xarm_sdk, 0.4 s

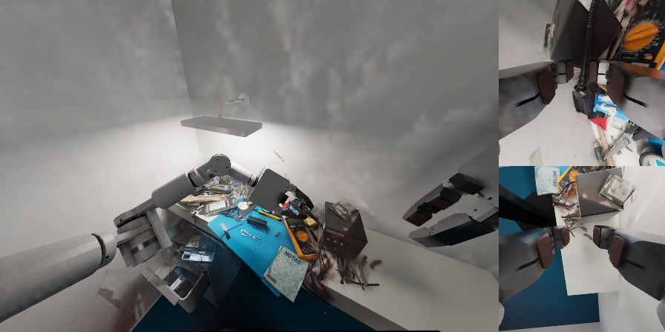R 295 -456 245, 14 20 -97, 81 -59 0, 59. L 504 -268 88, -4 -85 -53, -35 51 -79, 44. Base. Camera 53 -1 580, 87 -1 -50, 0 -100 0
right.set_servo_cartesian([295.0, -455.6, 245.5, -180.0, -14.2, 53.8])
right.set_gripper_position(494)
left.set_servo_cartesian([504.2, -268.2, 88.3, -123.8, -18.5, -170.7])
left.set_gripper_position(363)
base.move(0.0, 0.0, 0.0)

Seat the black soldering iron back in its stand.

right.set_servo_cartesian([294.9, -455.7, 245.4, -180.0, -14.2, 53.8])
right.set_gripper_position(492)
left.set_servo_cartesian([504.2, -253.1, 99.3, -123.7, -18.5, -170.7])
left.set_gripper_position(340)
